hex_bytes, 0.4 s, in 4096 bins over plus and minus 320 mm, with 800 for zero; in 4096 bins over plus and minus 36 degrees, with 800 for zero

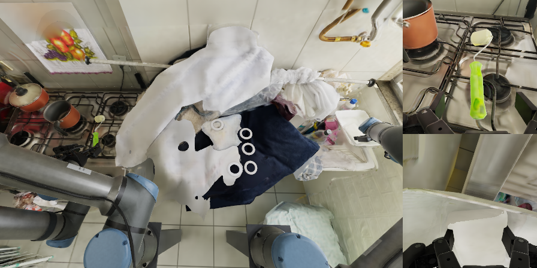R 890 898 452, -8 91 41, -96 4 -29, 62. L -567 792 355, -15 58 80, 98 0 18, 88. Camera 901, -1 88 47, 100 1 0

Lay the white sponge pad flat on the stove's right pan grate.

7C3807784800800800C19800800800800800800000
